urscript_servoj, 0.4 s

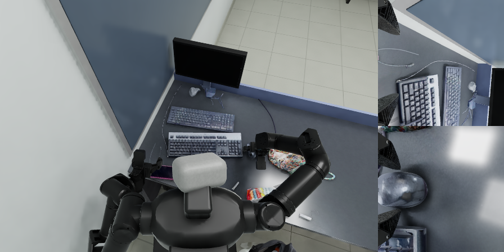R joints 74 -128 -35 -92 48 -17 25, 491 -360 12, 34 -2 -94, 4 100 -1, 67. L joints 23 24 20 -157 63 72 32, 380 234 184, 81 -12 -58, -14 -99 0, 92. Camera -163 20 1302, 55 0 -84, -1 -100 -1
servoj([1.2863, -2.2380, -0.6070, -1.6021, 0.8293, -0.2928, 0.4403]) # right
rq_move(70) # right
servoj([0.4077, 0.4243, 0.3485, -2.7383, 1.1058, 1.2493, 0.5572]) # left
rq_move(0) # left

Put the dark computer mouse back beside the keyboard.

servoj([1.0993, -2.1270, -0.6055, -1.7401, 0.8089, -0.4135, 0.5410]) # right
rq_move(67) # right
